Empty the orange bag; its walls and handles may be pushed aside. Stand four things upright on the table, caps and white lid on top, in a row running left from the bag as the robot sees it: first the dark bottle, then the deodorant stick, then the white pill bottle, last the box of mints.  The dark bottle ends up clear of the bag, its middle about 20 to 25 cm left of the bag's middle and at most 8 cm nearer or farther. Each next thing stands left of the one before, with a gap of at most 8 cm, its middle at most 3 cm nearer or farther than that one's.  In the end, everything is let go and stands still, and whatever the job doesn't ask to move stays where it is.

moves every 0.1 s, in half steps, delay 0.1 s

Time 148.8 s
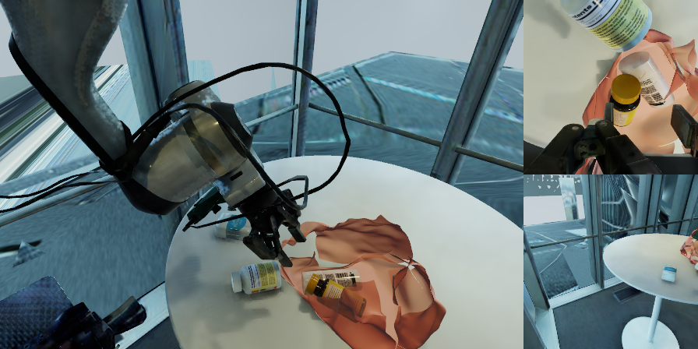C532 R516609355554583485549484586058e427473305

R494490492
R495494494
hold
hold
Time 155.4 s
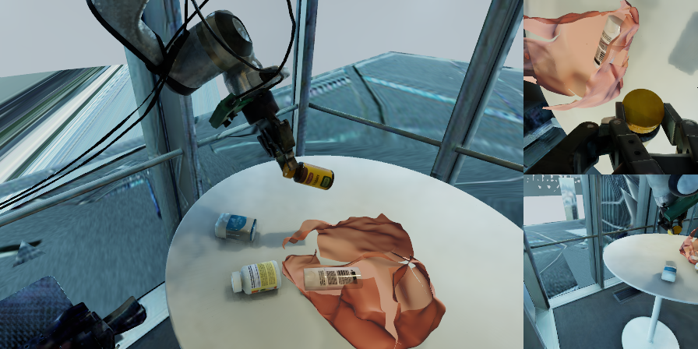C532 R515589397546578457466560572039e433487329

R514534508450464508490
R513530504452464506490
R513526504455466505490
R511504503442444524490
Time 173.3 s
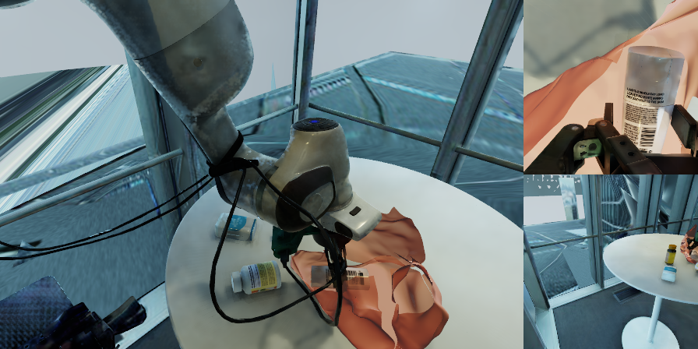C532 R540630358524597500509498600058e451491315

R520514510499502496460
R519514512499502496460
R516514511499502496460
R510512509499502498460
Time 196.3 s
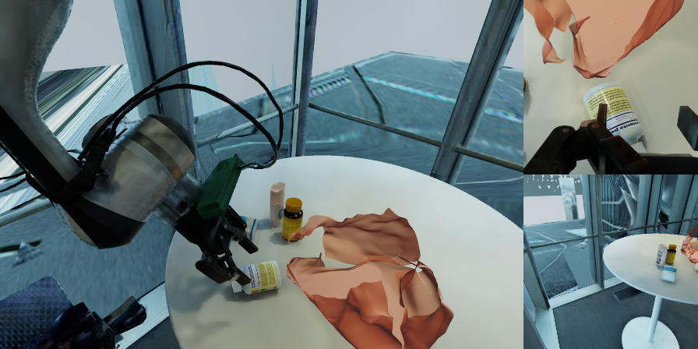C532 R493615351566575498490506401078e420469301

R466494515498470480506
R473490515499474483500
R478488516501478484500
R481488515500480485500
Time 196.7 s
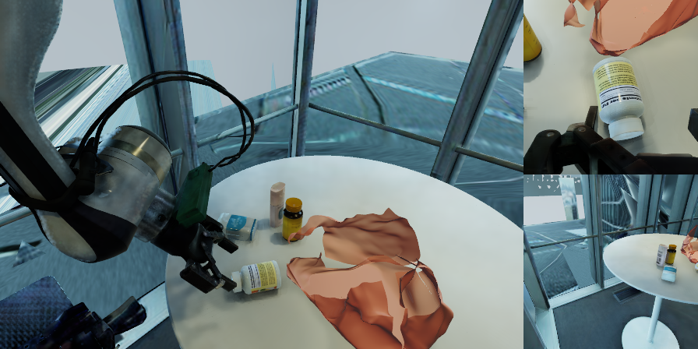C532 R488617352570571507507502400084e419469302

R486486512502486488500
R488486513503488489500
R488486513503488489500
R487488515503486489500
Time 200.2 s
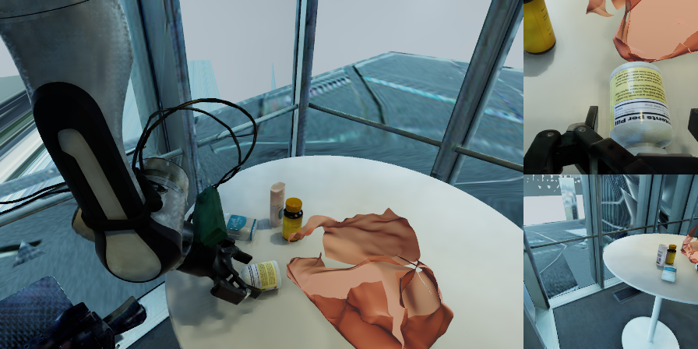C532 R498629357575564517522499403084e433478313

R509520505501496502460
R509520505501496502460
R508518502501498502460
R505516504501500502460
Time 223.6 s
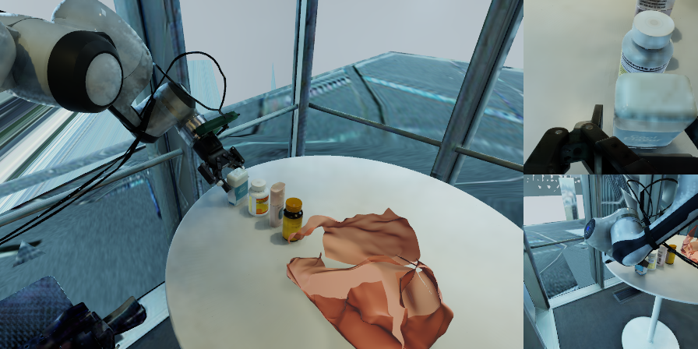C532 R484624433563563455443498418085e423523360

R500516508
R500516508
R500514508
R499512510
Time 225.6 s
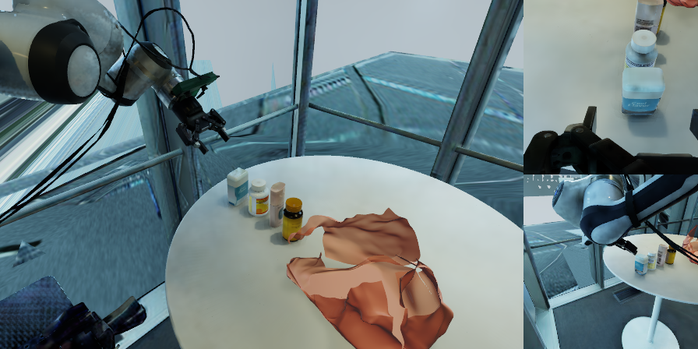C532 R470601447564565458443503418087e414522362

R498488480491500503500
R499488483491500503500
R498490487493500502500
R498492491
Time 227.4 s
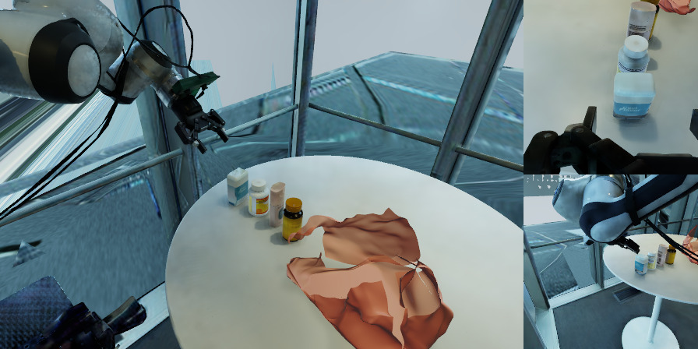C532 R469599444562564455442499418087e414521361

hold
hold
hold
hold
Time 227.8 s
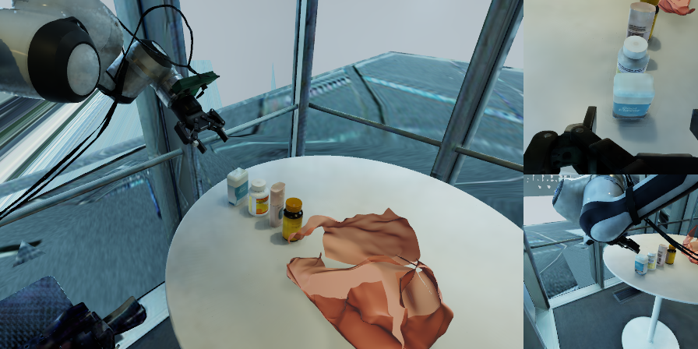C532 R469599444562564455442499418087e414521361

hold
hold
hold
hold
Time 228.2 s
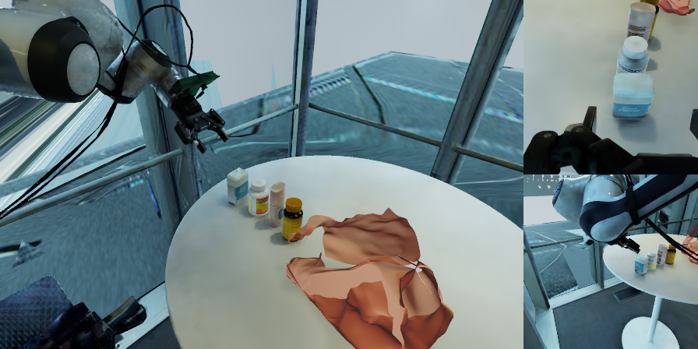C532 R469599444562564455442499418087e414521361

done
